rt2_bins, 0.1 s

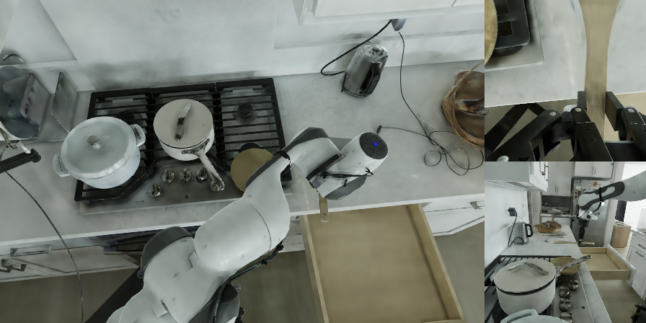R 655 -93 121, 4 14 -99, 60 -80 -9, 23. Camera 195 -135 1050, 35 29 -89, 64 -77 0

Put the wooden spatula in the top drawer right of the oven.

0 122 121 128 128 128 128 255
